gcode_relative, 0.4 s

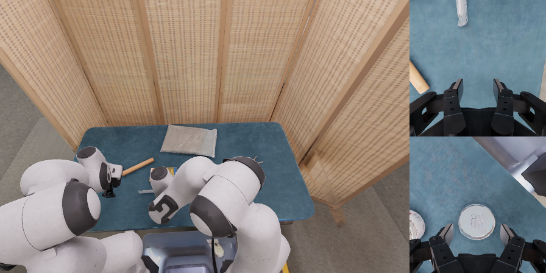R 297 113 38, 0 0 -100, -72 69 0, 68. L 332 388 110, 0 -1 -100, -99 -10 0, 44. Camera -113 -68 1098, 64 1 -77, 4 -100 2

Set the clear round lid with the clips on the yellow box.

T1 G91 G1 X0.5 Y-0.6 Z-0.6 A-0.1 B0.0 C0.0 S80.4
